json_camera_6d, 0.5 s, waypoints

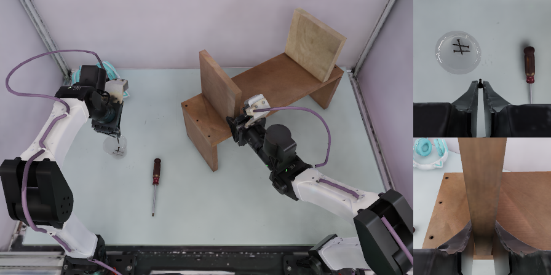R 73 -55 890, -53 -70 48, 85 -46 26, 19. L -271 -16 967, 14 17 98, 97 16 -17, 6. Camera 949, -2 -54 -84
{"right": {"position": [0.073, -0.055, 0.890], "rotation": [-0.037, -0.550, -0.834, 0.849, -0.458, 0.264], "gripper": 0.019}, "left": {"position": [-0.271, -0.016, 0.967], "rotation": [0.186, -0.973, 0.139, 0.972, 0.162, -0.169], "gripper": 0.006}}

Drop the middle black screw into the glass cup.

{"right": {"position": [0.072, -0.055, 0.890], "rotation": [-0.037, -0.550, -0.834, 0.849, -0.458, 0.265], "gripper": 0.000}, "left": {"position": [-0.289, -0.025, 0.993], "rotation": [0.178, -0.982, 0.066, 0.976, 0.168, -0.137], "gripper": 0.000}}
